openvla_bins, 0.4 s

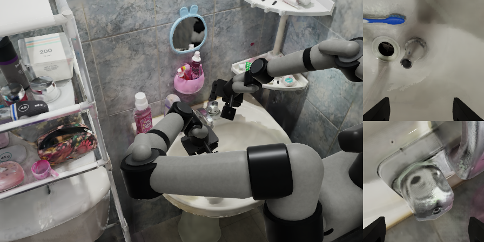R 137 -74 1200, -36 35 87, -92 -27 -27, 65. L 61 109 1067, 6 61 79, -89 40 -23, 48. Camera 891, 0 -69 -72

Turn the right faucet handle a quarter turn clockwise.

121 136 148 129 129 129 171 128 128 128 128 128 128 141
